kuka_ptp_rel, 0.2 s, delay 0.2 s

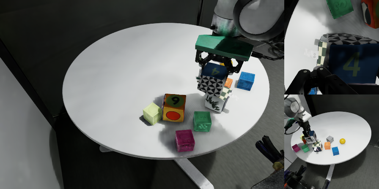R joints 5 20 11 -132 -8 153 77, 513 151 170, 3 1 -100, 81 58 3, 72. Camera 144 553 604, 66 -24 -71, -41 -91 -8

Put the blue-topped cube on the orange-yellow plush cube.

PTP_REL {A1 0.99, A2 2.29, A3 1.38, A4 3.47, A5 -1.65, A6 -1.82, A7 -4.81}
GRIP(31.3)
